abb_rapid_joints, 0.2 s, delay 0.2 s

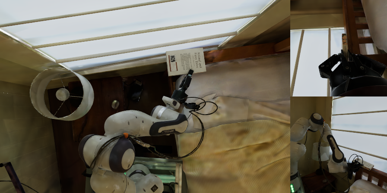R joints 44 43 -57 -143 -165 108 123, 592 -234 134, 93 -36 0, 1 3 -100, 21. Camera 395 -7 1348, 5 0 -100, 6 -100 0
MoveAbsJ [43.9,43.0,-57.1,-143.0,-165.1,108.4,123.2], vmax, fine, tool0;
g_MoveTo 21.3;

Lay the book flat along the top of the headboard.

MoveAbsJ [44.9,45.3,-58.9,-141.0,-164.9,109.1,124.0], vmax, fine, tool0;
g_MoveTo 0.0;
